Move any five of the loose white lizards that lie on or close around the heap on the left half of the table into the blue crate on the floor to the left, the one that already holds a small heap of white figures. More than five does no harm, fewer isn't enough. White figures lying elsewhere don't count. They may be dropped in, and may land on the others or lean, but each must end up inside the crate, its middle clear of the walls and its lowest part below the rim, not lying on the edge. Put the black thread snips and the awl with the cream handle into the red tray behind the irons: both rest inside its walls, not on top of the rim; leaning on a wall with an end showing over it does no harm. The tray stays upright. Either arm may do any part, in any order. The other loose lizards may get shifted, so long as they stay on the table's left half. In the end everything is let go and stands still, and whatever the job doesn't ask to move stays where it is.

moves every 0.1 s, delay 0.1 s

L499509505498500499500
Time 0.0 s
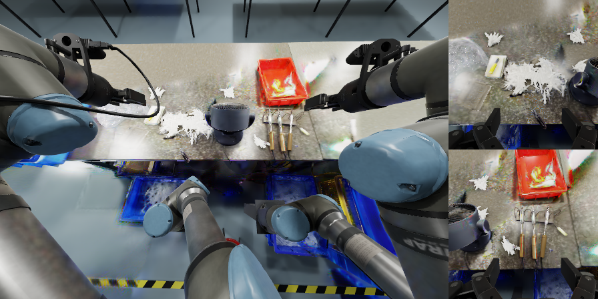C568 R577589323502589546600499497087 L419587330500588548600502498087

L498535517494500497500
L500573532488500495500
L509610541482500494500
L525637538478500495500
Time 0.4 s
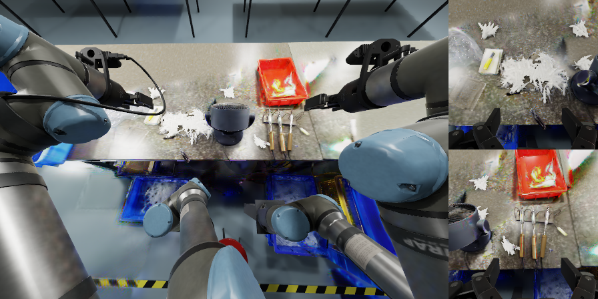C568 R577589323502589546600499497087 L419603337503592539600497498087

L541651525477501498500
L532599510485501500500
L536593498486501502500
L538591488486501504500
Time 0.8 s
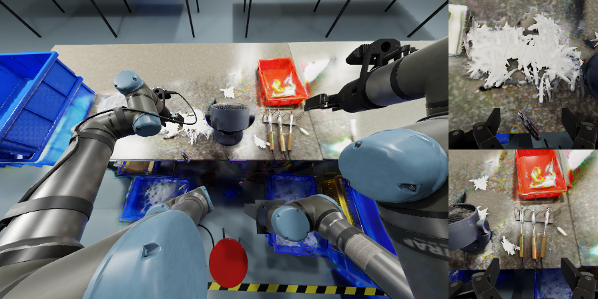C568 R577589323502589546600499497087 L430648345506599516600495498087

L547608478483502505500
L530567480490501504500
L514530489496500502500
L503508497
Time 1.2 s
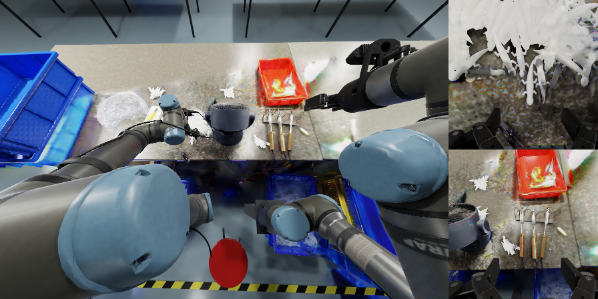C568 R577589323502589546600499497087 L443678339501600500600499497087

hold
hold
hold
L500502499500500500460
L500504498500500500460
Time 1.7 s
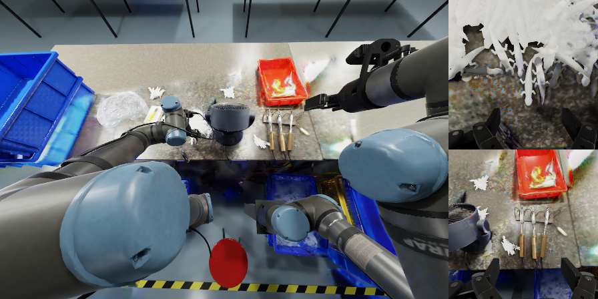C568 R577589323502589546600499497087 L444679339500600500600500497087

L500506498500500500460
L499507498500500500460
L499507497499500500467
L499507497499500500476
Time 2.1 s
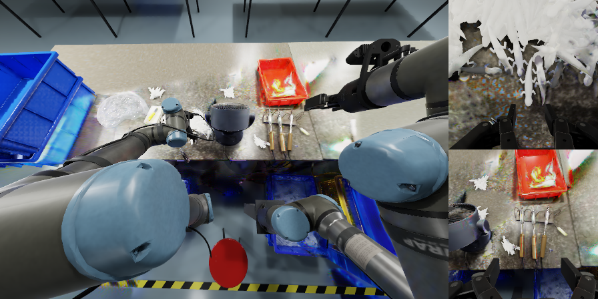C568 R577589323502589546600499497087 L444681338500600500600500497038

L499509498500500500492
L500512499
L500514500
L500514500
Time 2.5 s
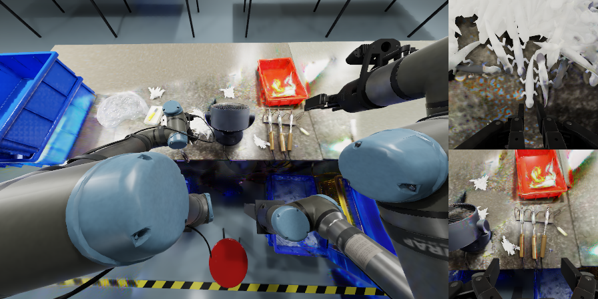C568 R577589323502589546600499497087 L443684337500600500600500497022

L500512500
L500509500
L500505500
L500503500
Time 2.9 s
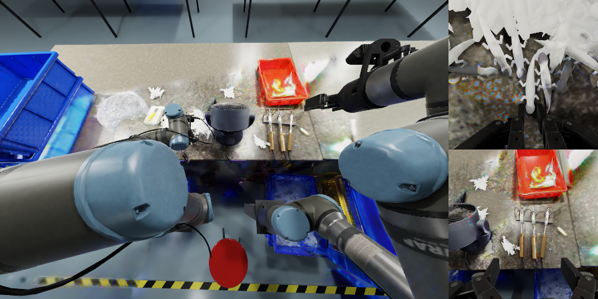C568 R577589323502589546600499497087 L443688338500600500600500497022

L500501500500500500478
L500501500500500500478
L500500500500500500479
L500500500500500500488
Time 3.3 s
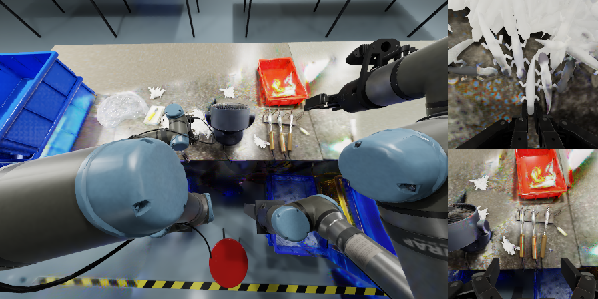C568 R577589323502589546600499497087 L443689338500600500600500497012

L500494500500500500488
L500488499500500500488
L500482500
L500482501
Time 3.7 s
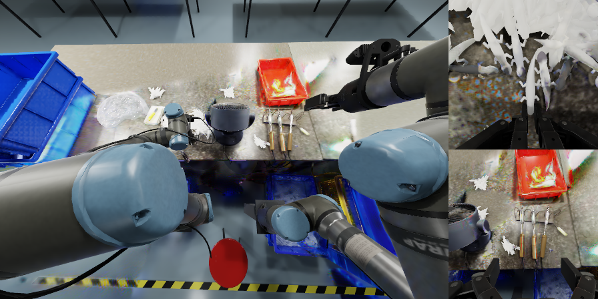C568 R577589323502589546600499497087 L443686337500600500600500497012

L500482502
L500482501
L500483501
L500489501
